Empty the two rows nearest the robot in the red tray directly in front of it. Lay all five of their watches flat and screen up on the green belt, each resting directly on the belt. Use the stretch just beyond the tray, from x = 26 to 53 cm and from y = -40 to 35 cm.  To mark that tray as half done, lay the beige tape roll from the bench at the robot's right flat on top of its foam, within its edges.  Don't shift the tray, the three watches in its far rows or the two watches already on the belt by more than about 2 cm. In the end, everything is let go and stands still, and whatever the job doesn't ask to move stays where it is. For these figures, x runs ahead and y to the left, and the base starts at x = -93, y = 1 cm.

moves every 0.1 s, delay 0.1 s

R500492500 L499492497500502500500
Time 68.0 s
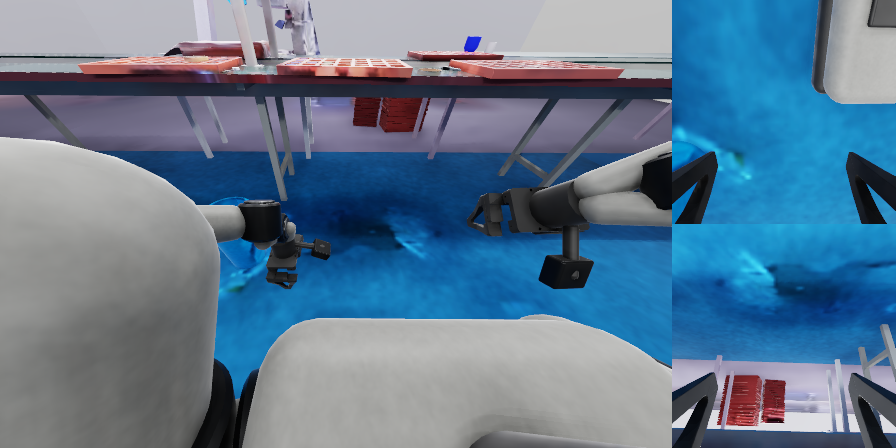C545 R577563317500583556400502497089e619558232 L471615318500600495500495400090e416525268

R499484500 L497485495500505500500
R500473501 L496474492500507500500
R499467501 L494469491501508501500
R499463502 L493466490501509501500e504458476
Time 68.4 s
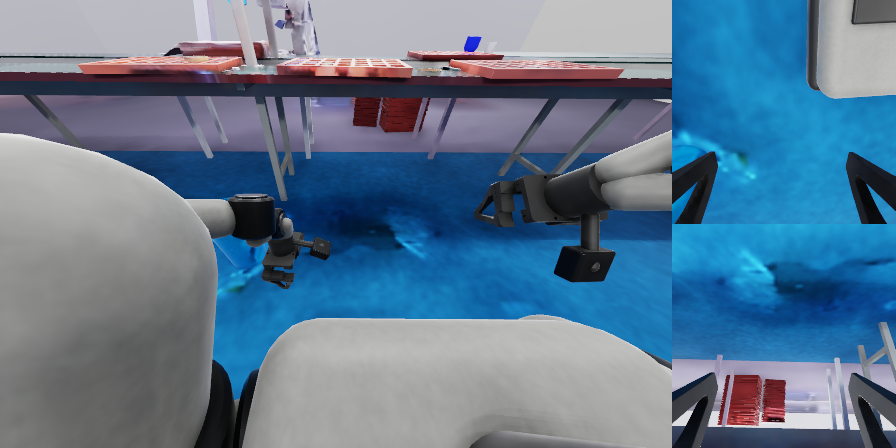C545 R578554316500582557400502497089e620555234 L471609316501600494492494400090e415520265

R497473501497499500500 L492467490501509501500e506452479
R498474501495499500500 L492461495502508501500
R499464502500500501500 L492457499504508501500
R500473500498500498500 L494473496501505501500
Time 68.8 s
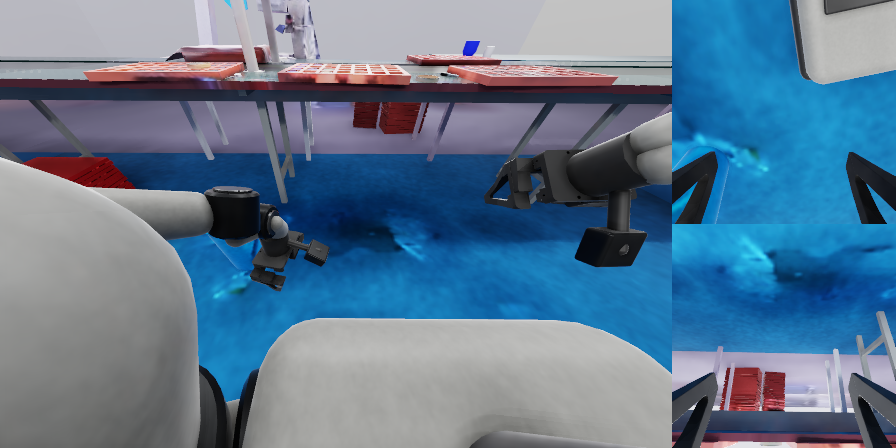C546 R574550314499581558400501497089e617552233 L466605308500600495479495402090e413513254

R499474500497500498500 L496474492500505500500
R498469500499499500500 L497468490500508500500e505457486
R499476500498500499500 L495476493500504500500e506460494
R500473500497500498500 L494469502503505501500
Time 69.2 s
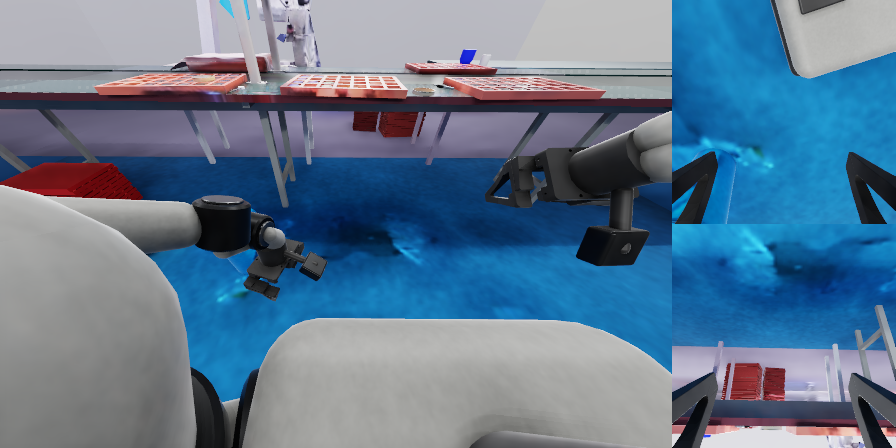C545 R576548316499581558400501497089e619550235 L467605305500600494470494405090e416508251

R499469501500499500500 L497464497502508500500
R499477500498500499500 L497474495501505500500
R500473500 L494473494501505501500
R499467500 L497468490500508500500e505460488
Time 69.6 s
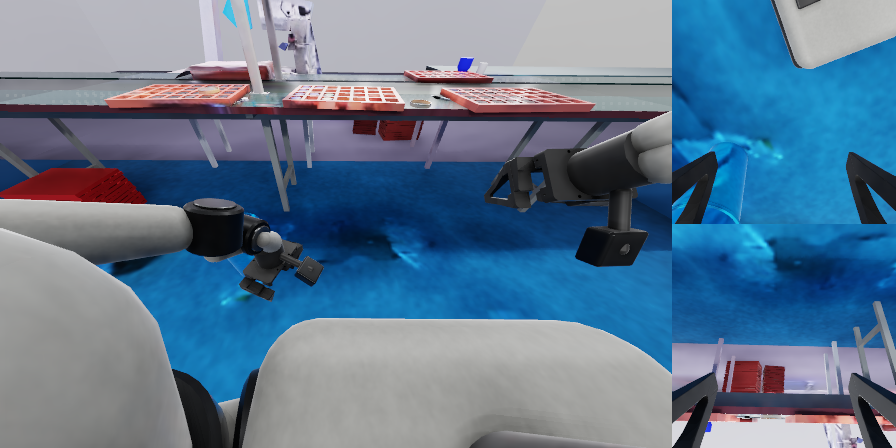C545 R578546318499582558400501496089e622548237 L470604306500600496461496408090e420504250

R499464501501500500500 L495463489500509500500e506457482
R500474501498500499500 L493470503503504501500
R500473500497500498500 L495470501503505501500
R499468501499500500500 L494469491500507501500
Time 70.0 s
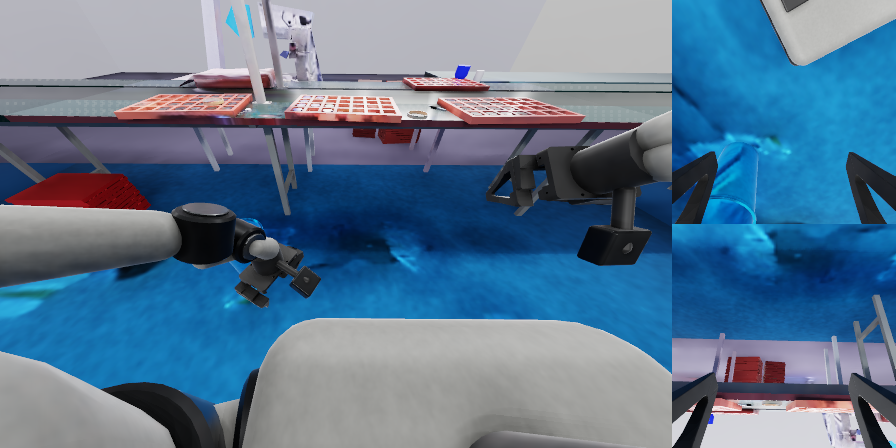C545 R576545313499581558400501497089e619547232 L466603298500600497451497413090e418502242

R499476500497500499500 L496476493500505500500
R499473500497500498500 L496473495501505500500
R498468501500500500500 L498468490500508500500
R499476500498500499500 L496476494500505500500
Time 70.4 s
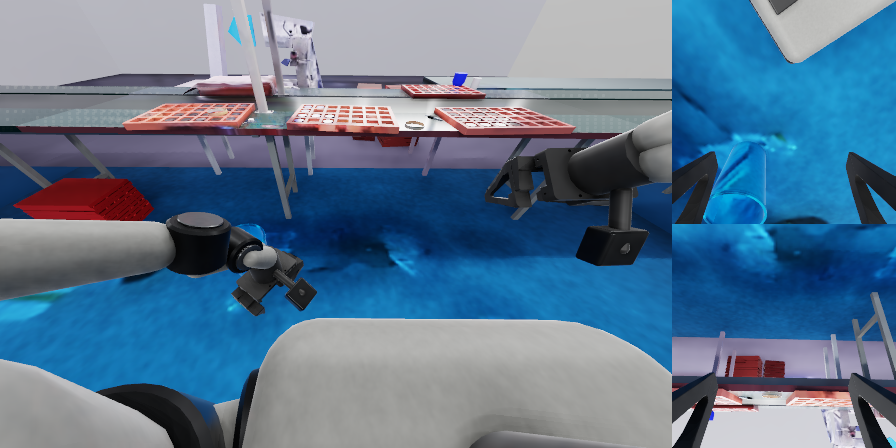C545 R574547316499581558400501497089e617549235 L464606297500600496442497418090e416503243

R499473500497500498500 L494473496501504501500
R499467500 L496468491500508500500e504464489
R499464501501500500500 L495463488500509500500e504463481
R500474500498500499500 L494472501503504501500
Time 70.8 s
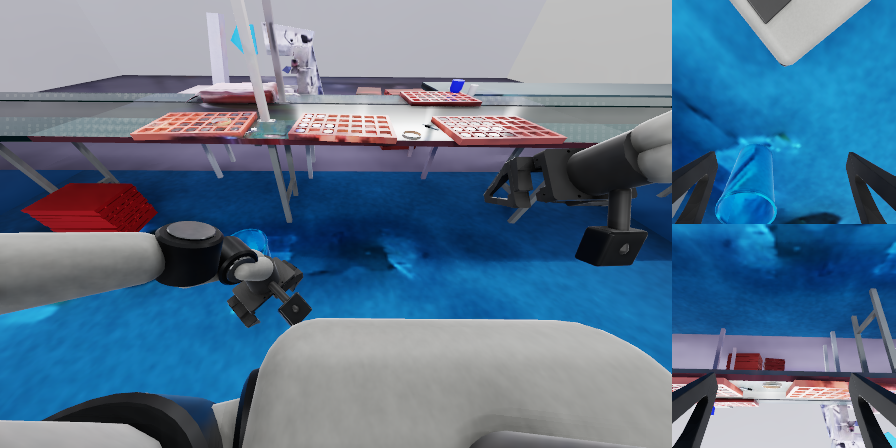C545 R576546315500581559400501498089e619549234 L465606292500600495434496425090e419502240

R500472500497500498500 L495472500502505501500
R499467501500500500500 L496469490500508500500
R499476500497500499500 L496476493500505500500
R500473500497500498500 L494474495501504501500
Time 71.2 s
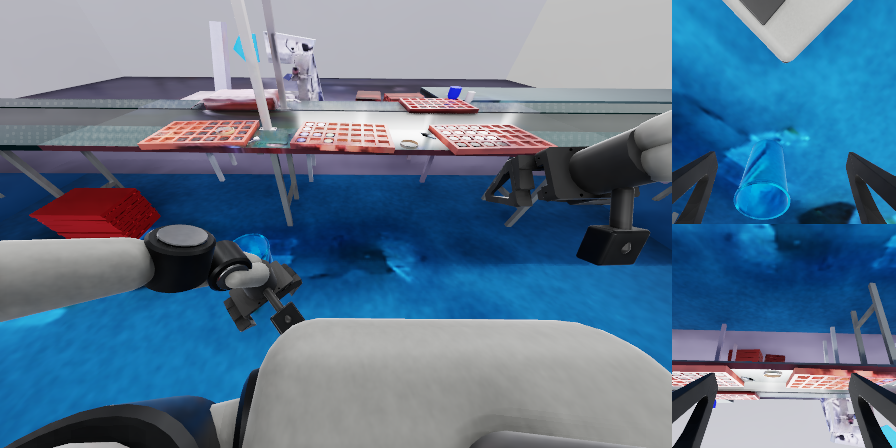C546 R581547310499581558400501497089e623549229 L469608286500600498428498431090e424502232

R498468501500500500500 L496468491500508500500
R499476500498500498500 L497476493500505500500
R499473500497500498500 L495473497502504501500
R499467500 L497468491500508500500
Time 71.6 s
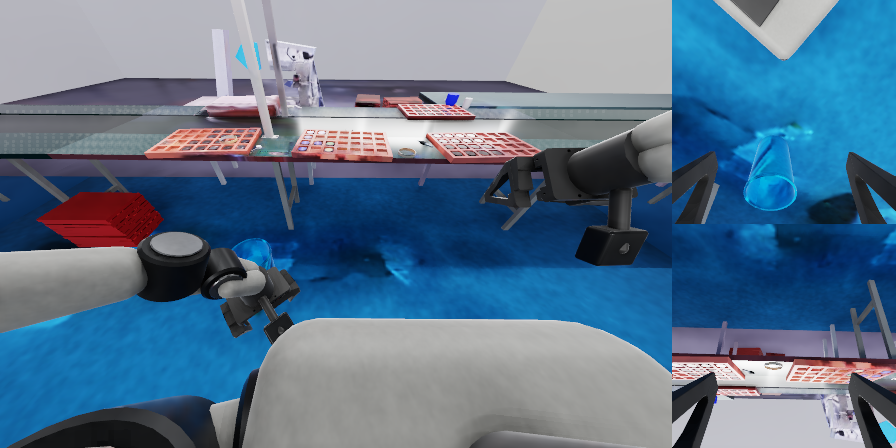C546 R577548317499581558400502497089e621550236 L465610289500600498423498436090e421503235

R499463501501499501500 L496463489500509500500
R500473500498500499500 L495474497502504500500
R499472499497500498500 L495474494501504500500
R498467500500499500500 L497468490500508500500
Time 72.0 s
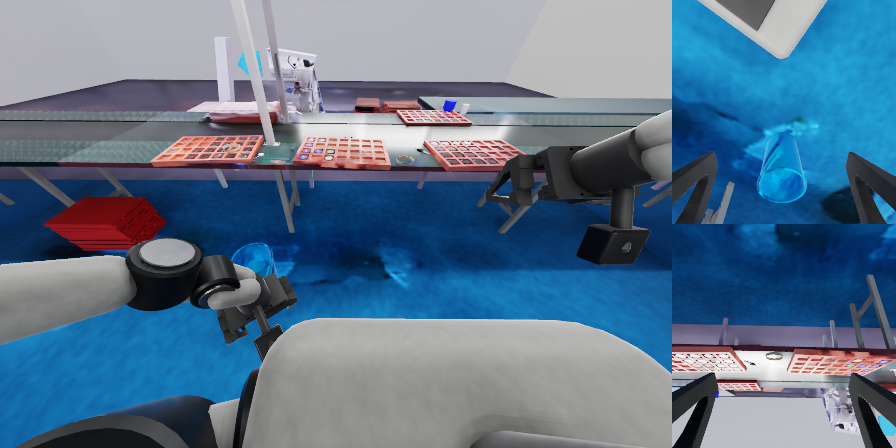C545 R576542316500581558400501498089e618544235 L463605286500600498416499446090e419498233

R499476500497500498500 L496476494500505501500
R499472500497500498500 L496474496501504501500
R498467501500499500500 L497468490500508500500
R499476500498500499500 L497476493500505499500
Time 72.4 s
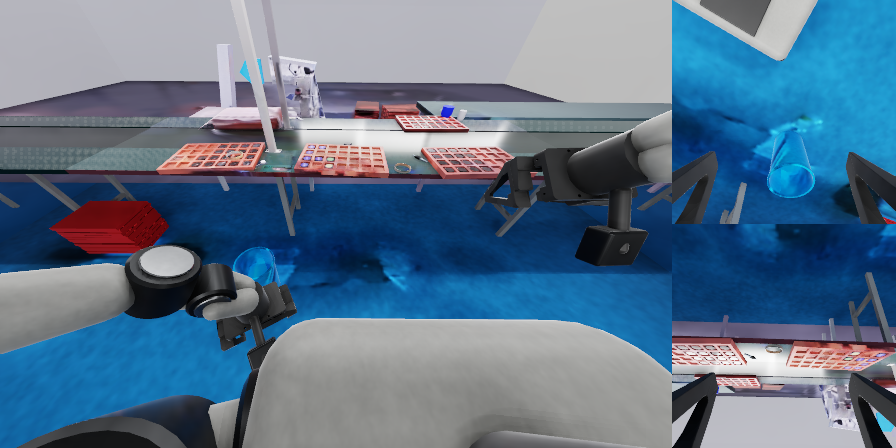C545 R576547316499581558400501496089e620549236 L462611282500600498412499452090e421503230

R500473500497500498500 L495474497502504500500
R499468501500500500500 L496469491500508501500
R500476500498500499500 L497476493500505500500
R500473500 L496474497501505500500
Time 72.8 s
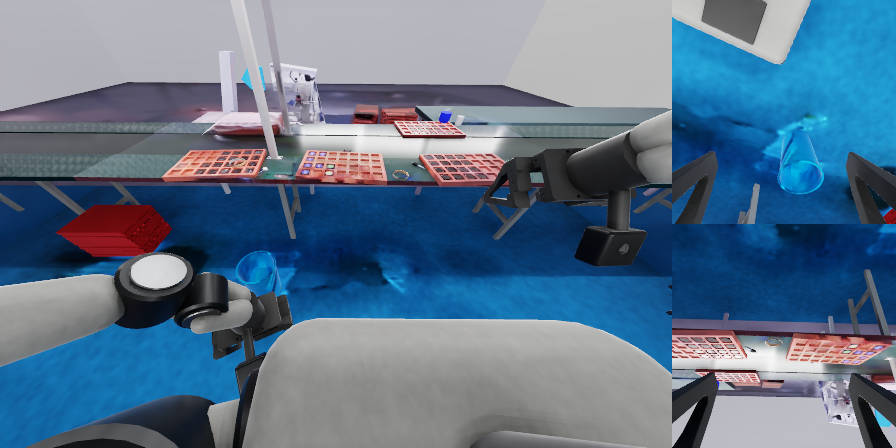C545 R574545311499582558400501496089e618547231 L460610274500600499408500460090e419501222

R499467500 L497468490500508500500
R498463501501500500500 L496463488500508500500
R500473501498500498500 L496474496502504500500
R500478500497500499500 L498479498501503500500
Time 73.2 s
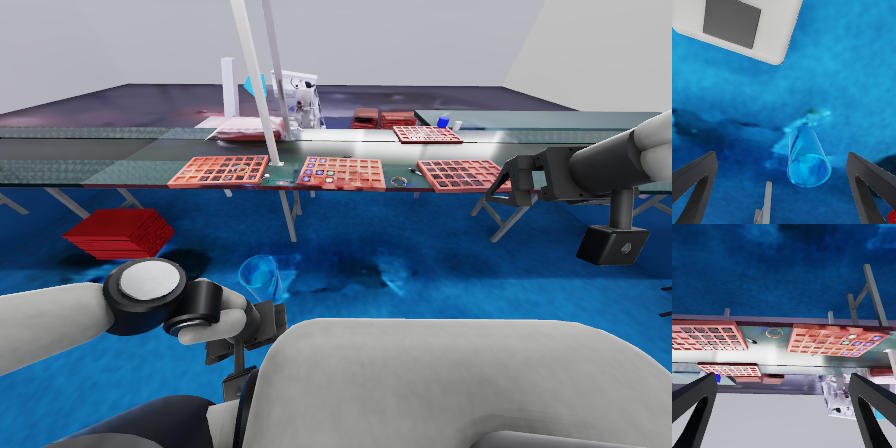C545 R577548314500581559400501498089e619551232 L461614275500600499404500471090e421505224

R499479500497500499500 L499478494500505500500
R499485500 L497484496500503500500
R499494501 L498492497
L497497499
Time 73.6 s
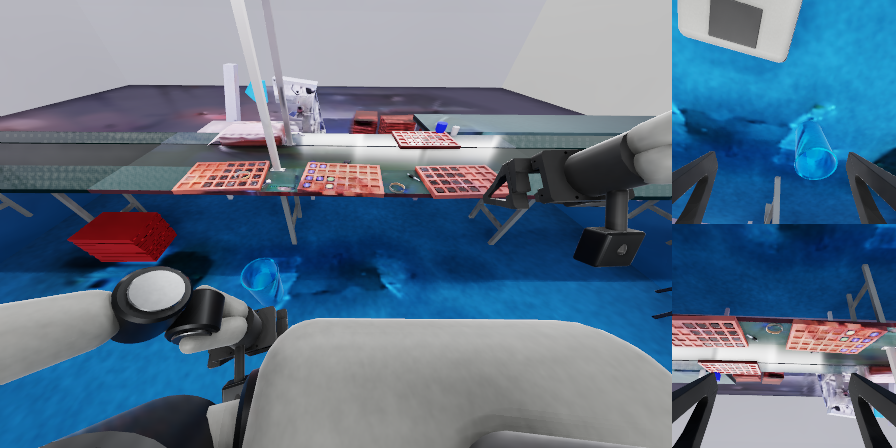C546 R577551314499582558400502496089e621553234 L462618273501600500403501474090e423507223

R499503500 L498499499
R499503500 L498499499
R499503500
hold
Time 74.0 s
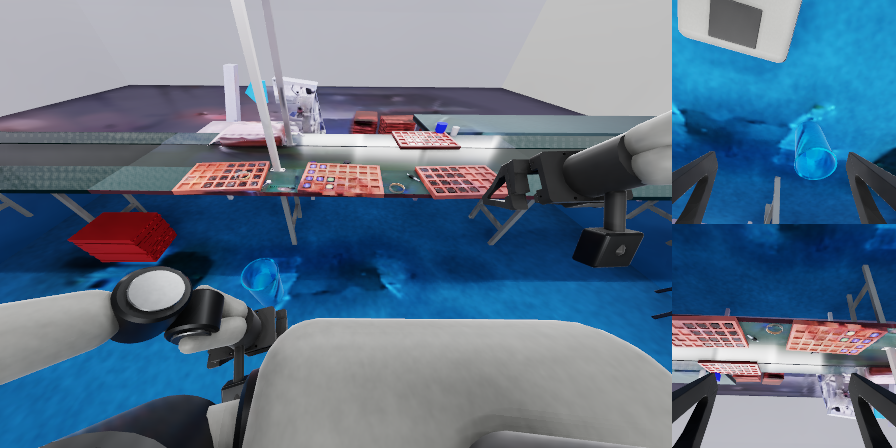C546 R577552314500582557400502496089e621553234 L462619273501600500403500475090e423508223

hold
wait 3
B505500499
B510499499
B515498500
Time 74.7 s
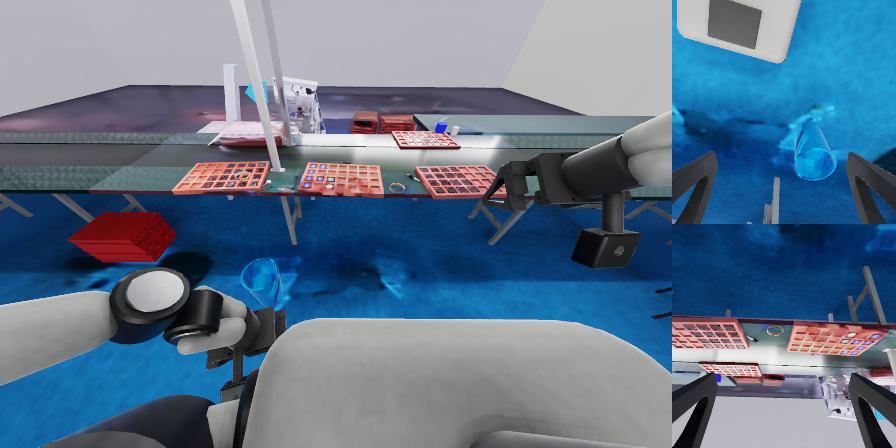C546 R577553314500582557400502496089e621553234 L461619273500600500403500474090e423508224

B518498500
B519497500
B519497500
B519497500
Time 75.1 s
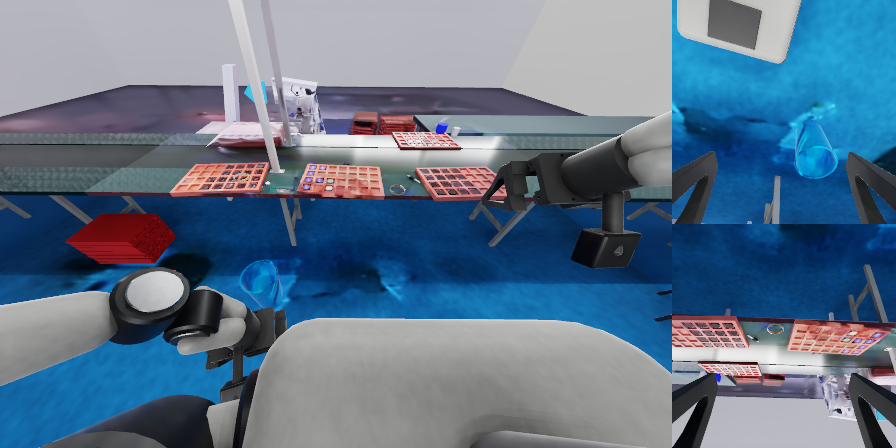C546 R580551315500582557400502498089e622551234 L464617275500600500403500475090e424506226

B519497500
B518497500
B518497500
B518497500
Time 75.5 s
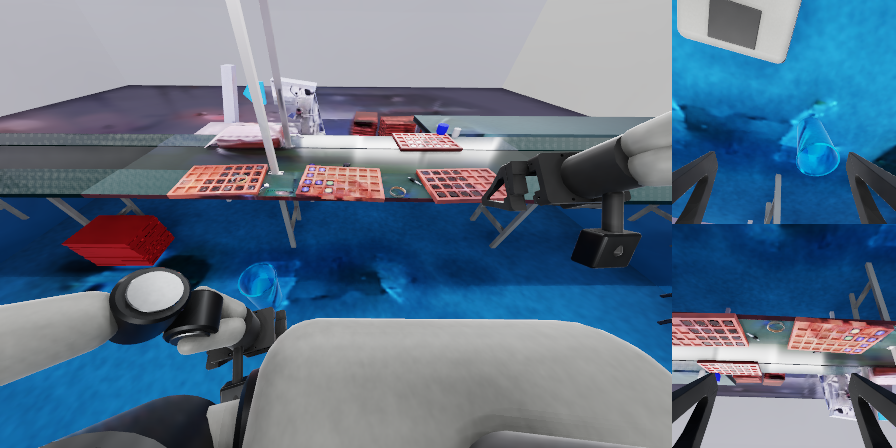C545 R576549317500582557400502497089e619550236 L460615275500600500403500475090e421504226

B519497500
B519497500
B519497500
B519497500
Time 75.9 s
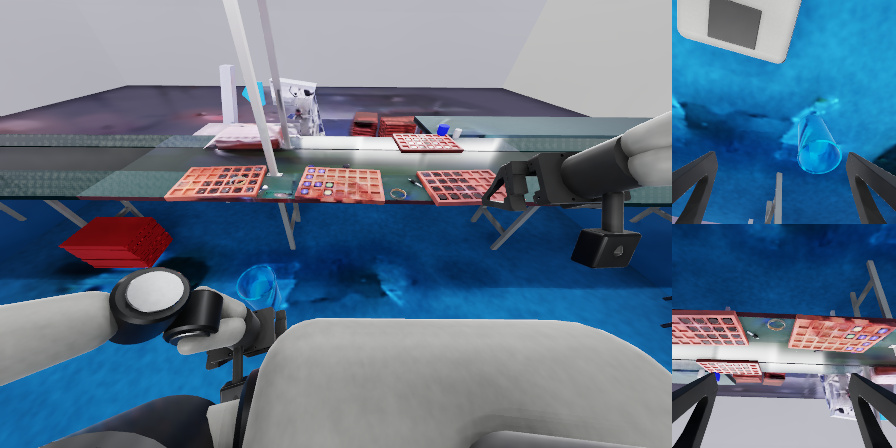C545 R576553318500582557400502497089e619553237 L460619277500600500403500475090e421508228

B519496500
B519496500
B519496500
B519497500
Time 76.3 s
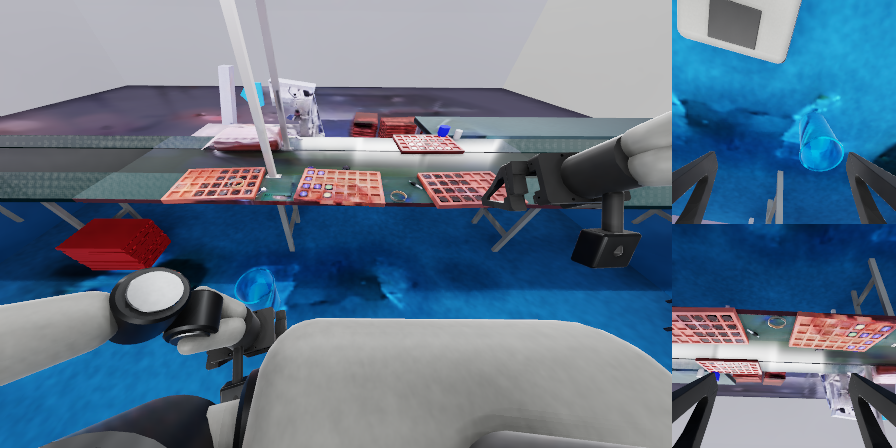C544 R575550321500582557400502497089e617551240 L458616281500600500403500475090e419505232

B518497500
B518497500
B518497500
B519497500
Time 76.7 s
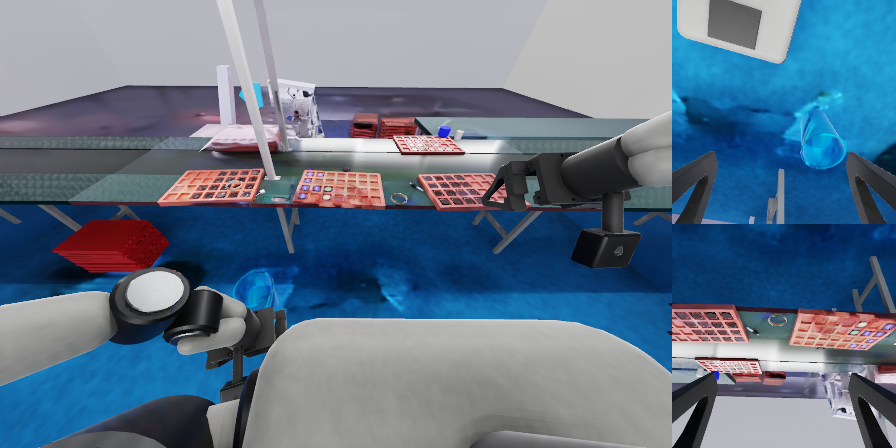C545 R577548317500582557400502497089e620549236 L461614275500600500403500475090e422503227

B519497500
B519497500
B519497500
B519497500
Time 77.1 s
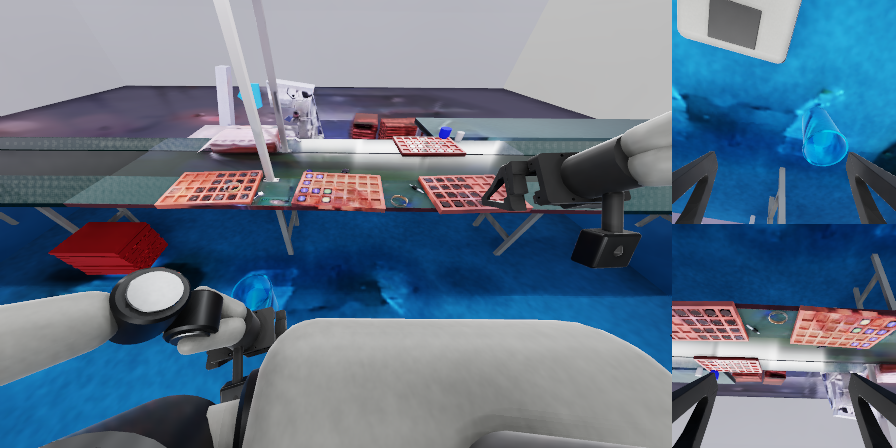C546 R578554314500582557400502497089e621554233 L462620273500600500403500475090e422509224

B519497500
B519497500
B519496500
B518496500
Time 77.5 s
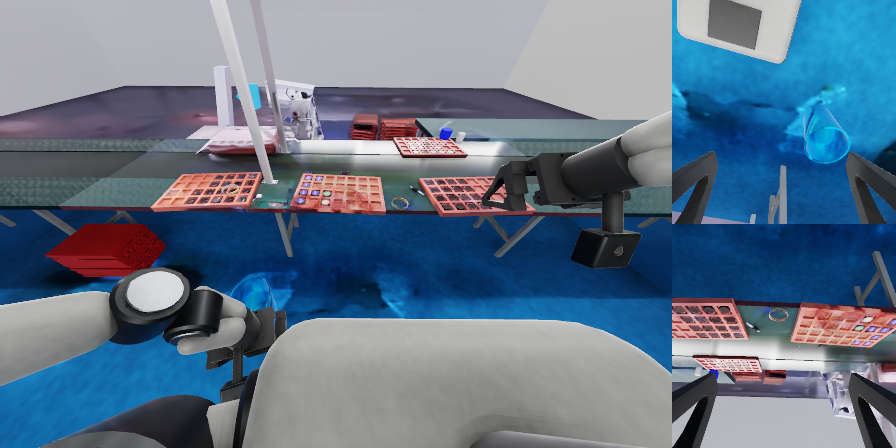C545 R577550317500582557400502496089e620551236 L461616275500600500403500474090e422505226

B518496500
B518497500
B519497500
B519497500
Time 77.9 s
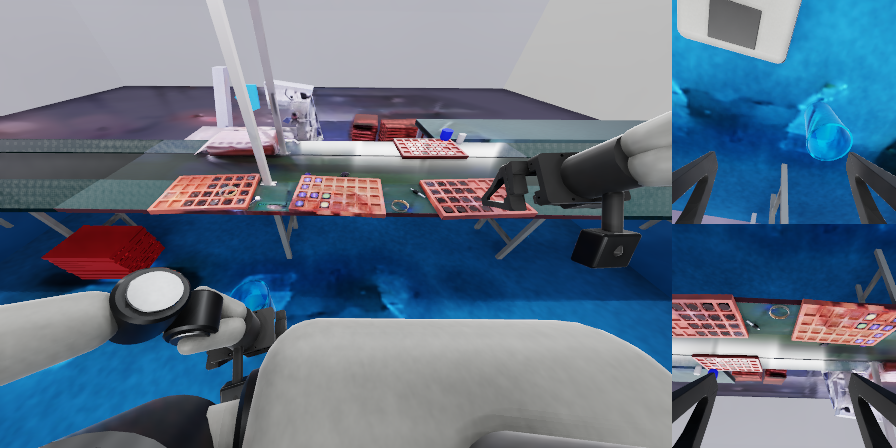C545 R576550318499582557400502495089e621551238 L461617275500600500404500473090e423505226

B519497500
B519497500
B519497500
B519497500
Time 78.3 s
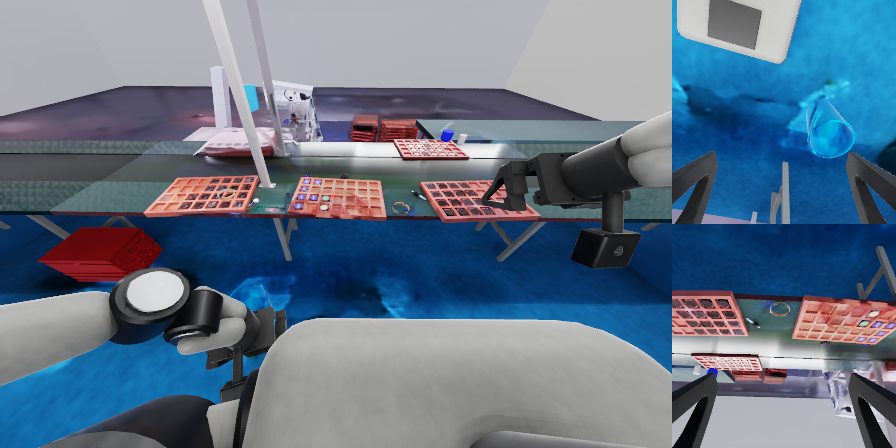C545 R577550318500582557400502496089e621551237 L461616276500600500403500474090e423505226

B519497500
B519497500
B519497500
B519496500
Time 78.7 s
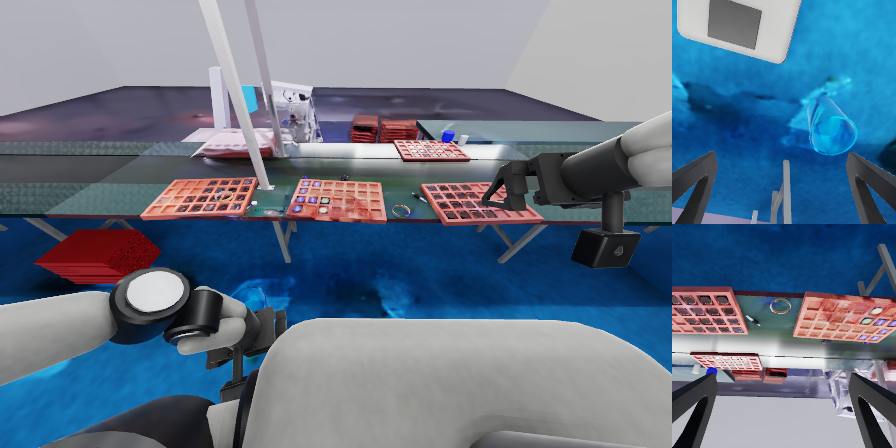C545 R574551318500582557400502497089e617552237 L458618277500600500403500475090e419506228

B519496500
B518496500
B518497500
B518497500
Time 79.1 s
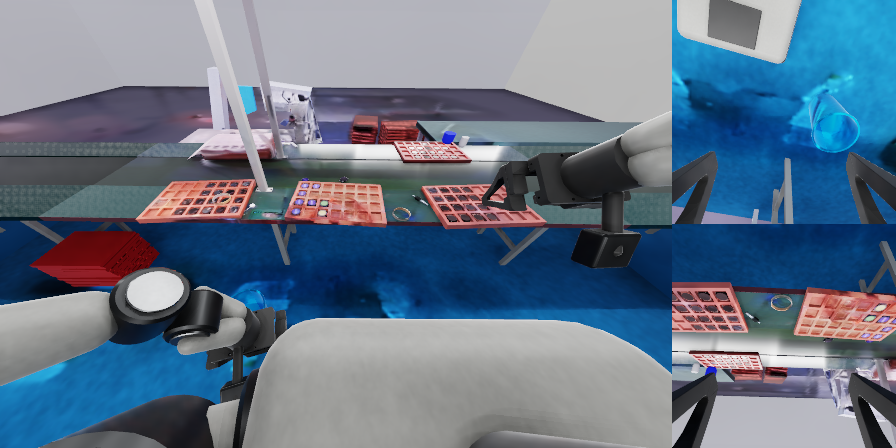C545 R576552316500582557400502497089e619552235 L460618274500600500403500475090e421507226

B519497500
B519497500
B519497500
B519497500
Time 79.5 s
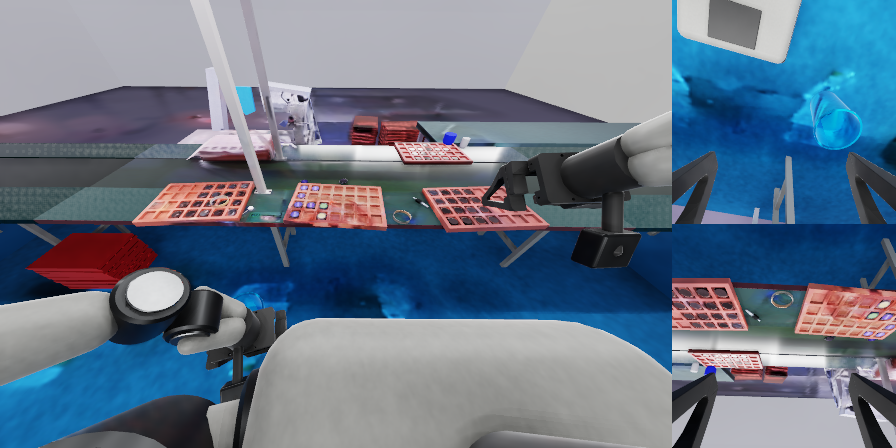C545 R577551316500582557400502497089e620551235 L461617274500600500403500475090e422506225

B519497500
B519497500
B519497500
B518497500
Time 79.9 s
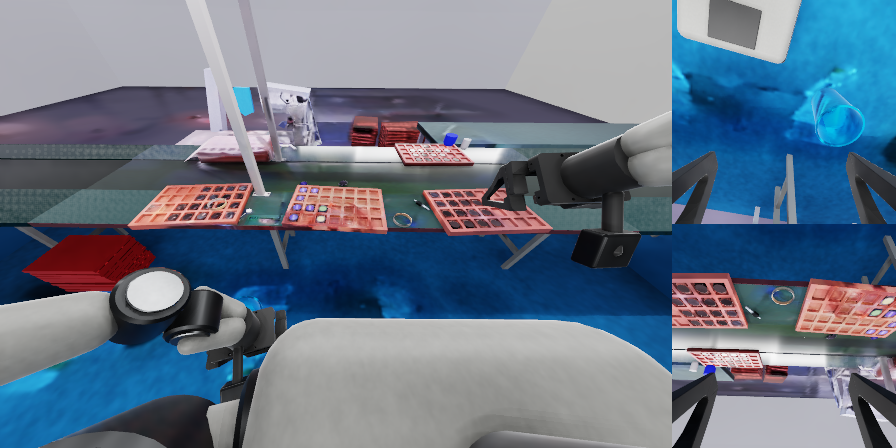C545 R576551316500582557400502497089e619552235 L460617275500600500403500475090e420506226

B518497500
B518496500
B519496500
B519496500
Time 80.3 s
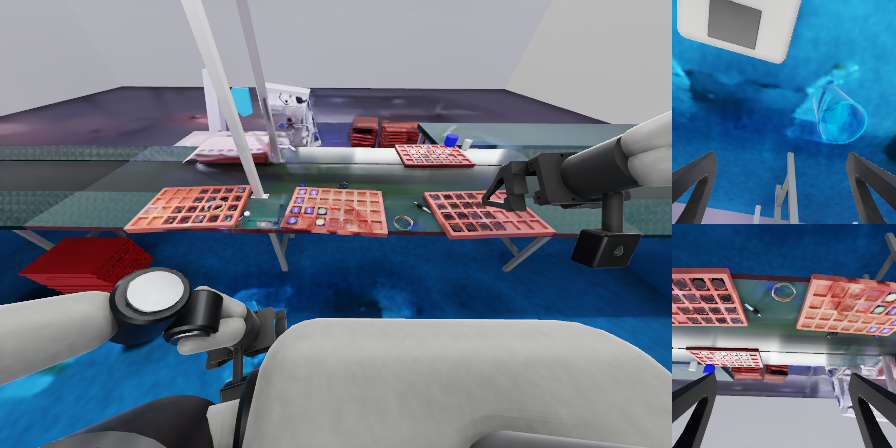C545 R578551317500582557400502497089e621551236 L462617276500600500403500475090e422506227

B519497500
B519497500
B519497500
B519497500
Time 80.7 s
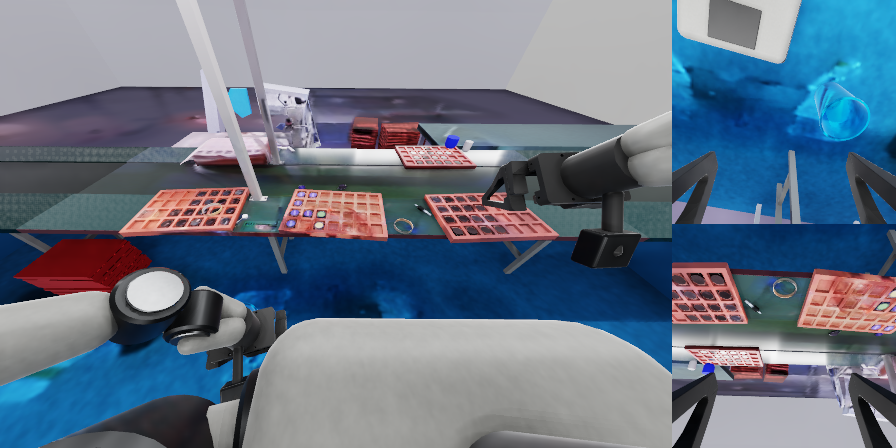C545 R575551317499582557400502496089e619551237 L460617274500600500404500474090e421506225

B519497500
B519497500
B519497500
B519497500
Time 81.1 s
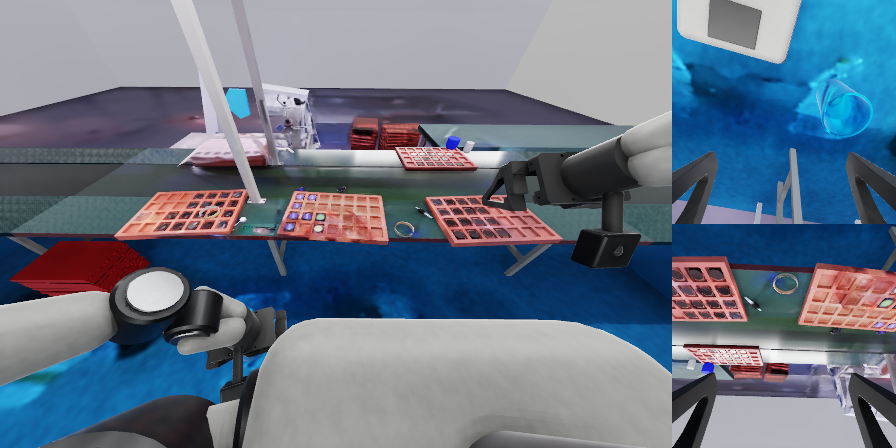C545 R577552315500582557400502497089e620552235 L461618274500600500403500475090e422507225

B518497500
B518497500
B518497500
B519496500
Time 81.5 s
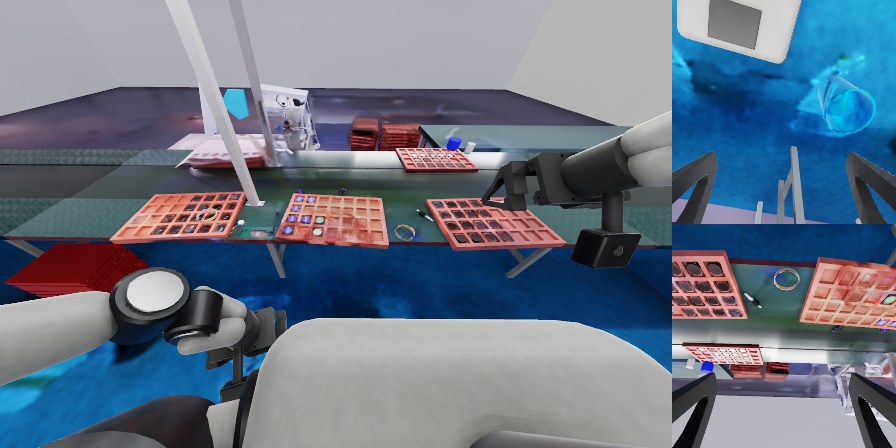C545 R573554313500582557400502497089e617555233 L457621272500600500403500475090e418509223

B519496500
B519496500
B519497500
B519497500
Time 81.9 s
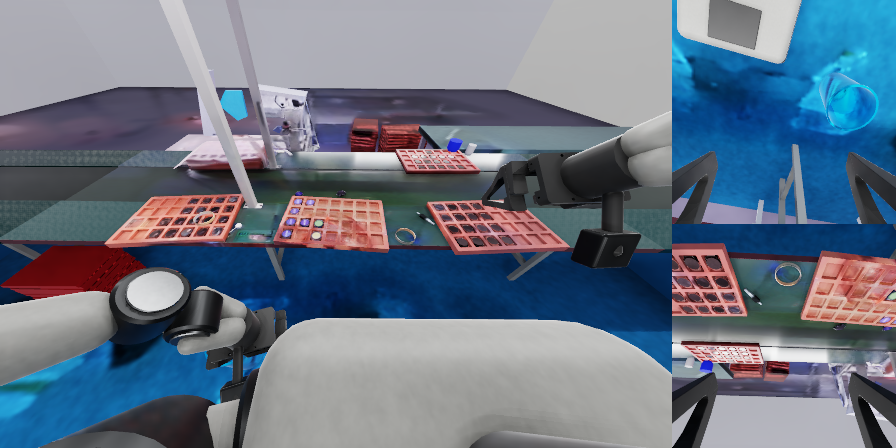C545 R576550316500582557400502497089e619551235 L460616275500600500403500475090e421505226

B519497500
B519497500
B519497500
B518497500
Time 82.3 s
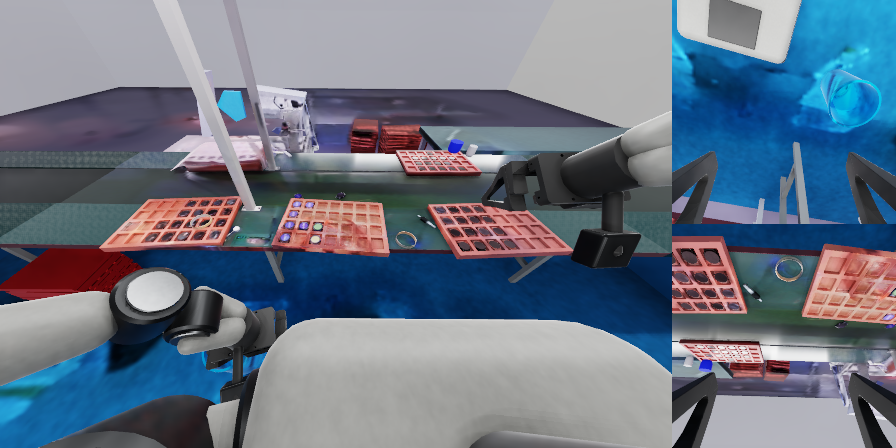C545 R575549317500582557400502497089e618550236 L459615276500600500403500475090e419504227

B518497500
B518497500
B519497500
B519497500
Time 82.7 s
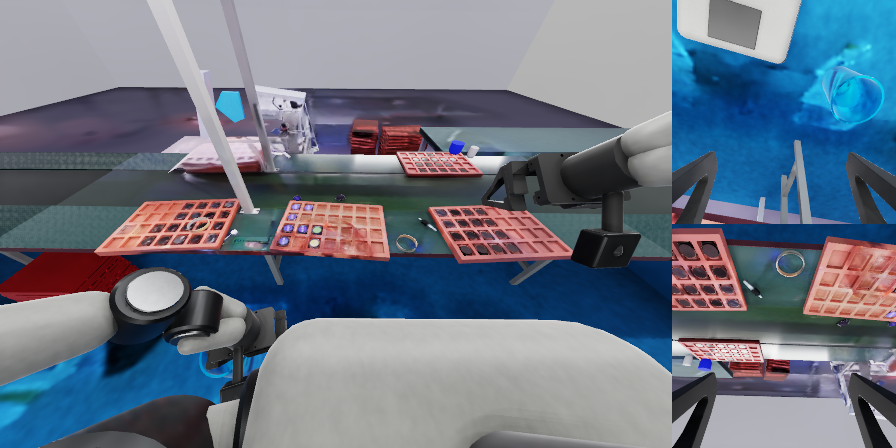C545 R577552316500582557400502496089e620552236 L461618274500600500403500474090e422507225

B519496500
B519496500
B519496500
B519497500
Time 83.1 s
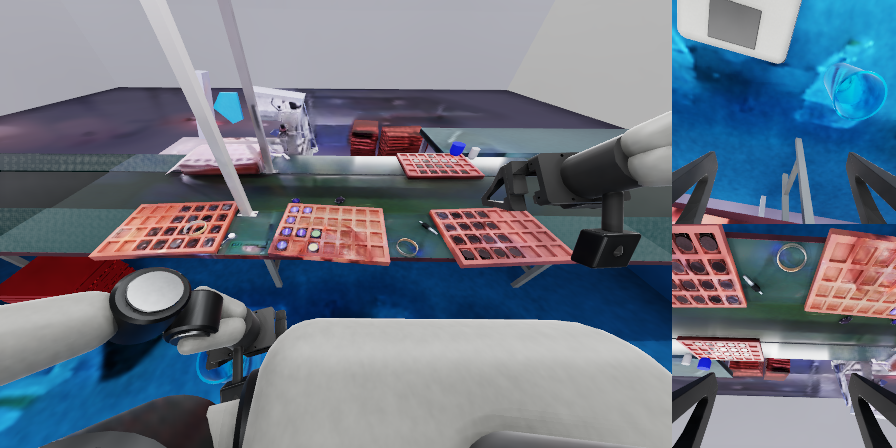C546 R577552312500582557400502497089e620553232 L461618271500600500403500475090e422507222

B519497500
B519497500
B519497500
B519497500
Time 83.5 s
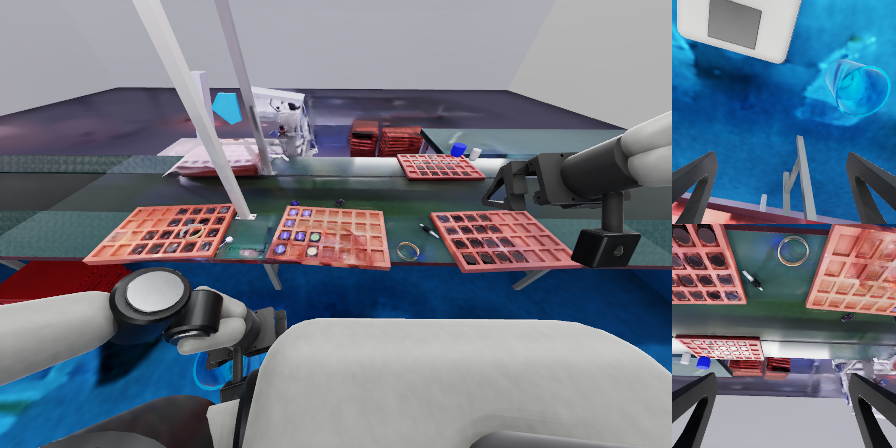C546 R577553317500582557400502497089e620553236 L461619276500600500403500475090e421508227

B518497500
B518497500
B518497500
B519497500
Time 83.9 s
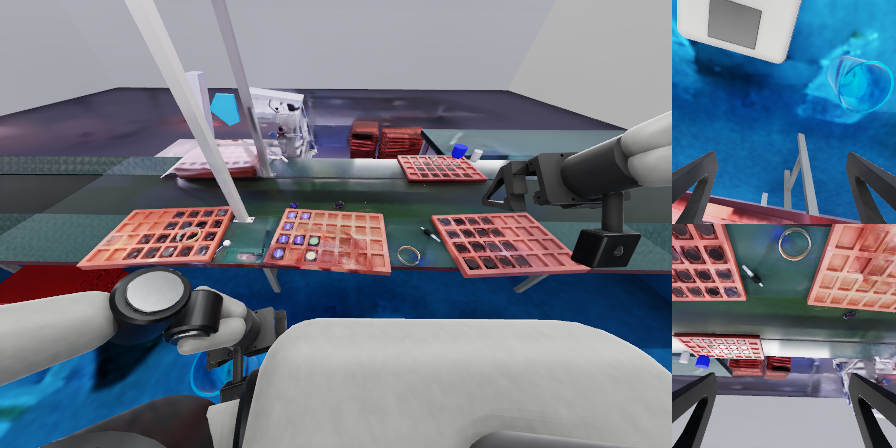C546 R581553316500582557400502496089e625553235 L466619274500600500403500474090e427508224

B519497500
B519496500
B519496500
B519496500
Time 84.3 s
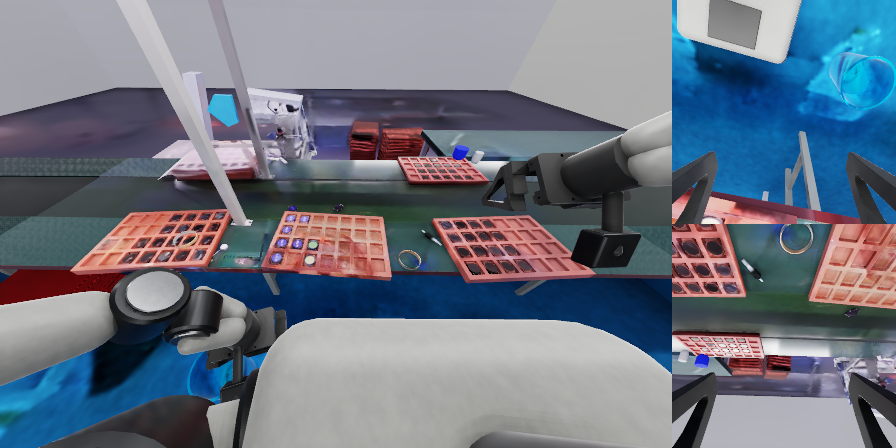C545 R577550316500582557400502497089e620550235 L461616275500600500403500475090e422505226

B519497500
B519497500
B518497500
B518497500
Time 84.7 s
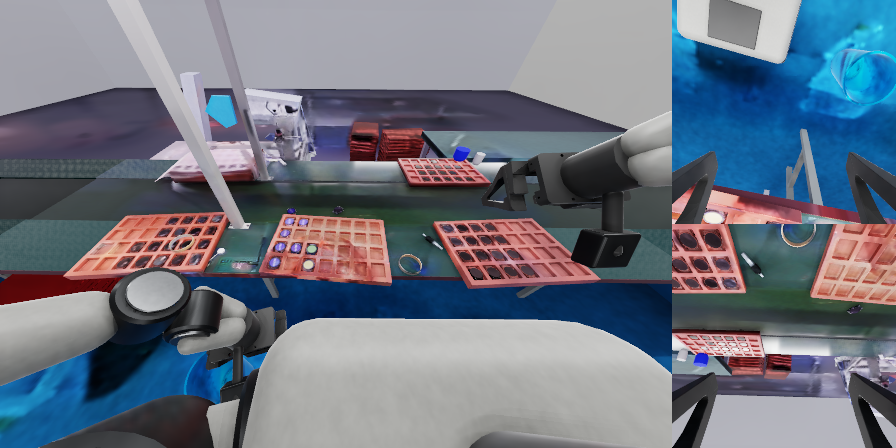C545 R577557318500582557400502496089e621557238 L461623276500600500403500474090e422512227

B518497500
B519497500
B519497500
B519497500
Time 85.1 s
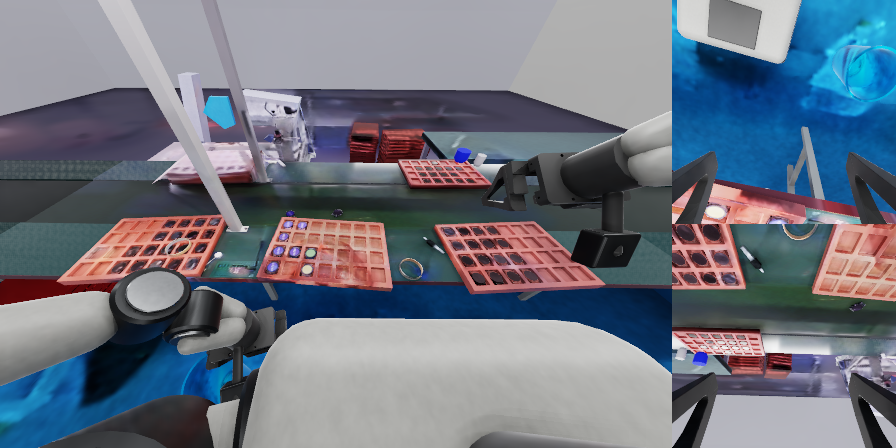C546 R576553315500582557400502497089e619553234 L460619274500600500403500475090e421508225

B519497500
B519497500
B519497500
B519496500
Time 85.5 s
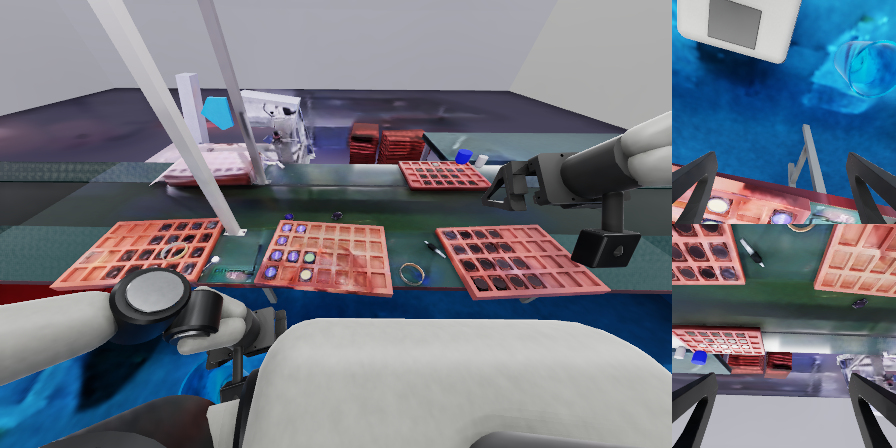C545 R576550315500582557400502497089e619551234 L460617274500600500403500475090e421505225

B519496500
B518496500
B518497500
B518497500
